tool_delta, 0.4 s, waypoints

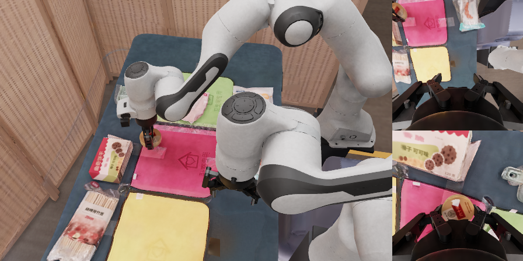R -181 992 719, 0 100 -2, -11 2 99, 75. L 79 738 360, 2 100 1, 97 -2 -24, 85. Camera 1036, -1 80 60, 100 1 0

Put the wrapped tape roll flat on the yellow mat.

R483445484498499489460 L462529502500499501500
